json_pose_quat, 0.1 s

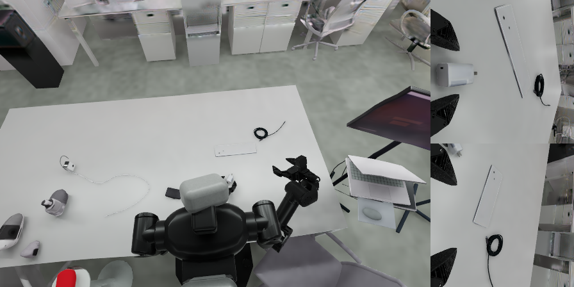R 375 -436 230, 74 34 -58, 39 -92 -3, 92. L 371 -153 22, 74 -45 -50, -52 -85 -1, 68. Camera -107 -37 1415, 48 -3 -88, -9 -100 -2
{"right": {"position": [0.375, -0.436, 0.230], "rotation": [0.106, -0.871, -0.171, -0.448], "gripper": 0.092}, "left": {"position": [0.371, -0.153, 0.022], "rotation": [0.134, 0.833, -0.237, 0.481], "gripper": 0.068}}

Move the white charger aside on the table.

{"left": {"position": [0.369, -0.155, 0.022], "rotation": [0.136, 0.832, -0.241, 0.481], "gripper": 0.027}}
